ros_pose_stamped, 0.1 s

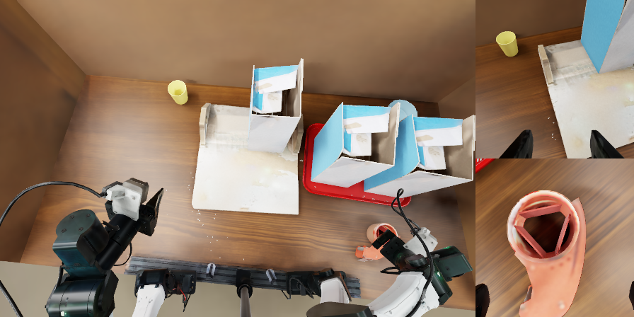R 109 -478 127, 26 -30 -92, -71 -71 3, 94. L 245 213 371, 82 -28 -50, -33 -94 -1, 40. Camera 140 9 924, 32 0 -95, 0 -100 0
right_pose: {position: {x: 0.1092, y: -0.4777, z: 0.1270}, orientation: {x: 0.906, y: -0.372, z: 0.179, w: 0.089}}
right_gripper: {position: 0.0941}
left_pose: {position: {x: 0.2454, y: 0.2130, z: 0.3713}, orientation: {x: 0.854, y: -0.150, z: 0.492, w: 0.079}}
left_gripper: {position: 0.0395}

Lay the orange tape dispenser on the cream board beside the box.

right_pose: {position: {x: 0.1131, y: -0.4738, z: 0.1242}, orientation: {x: 0.908, y: -0.367, z: 0.188, w: 0.072}}
right_gripper: {position: 0.0945}
left_pose: {position: {x: 0.2454, y: 0.2131, z: 0.3712}, orientation: {x: 0.854, y: -0.150, z: 0.492, w: 0.078}}
left_gripper: {position: 0.0405}
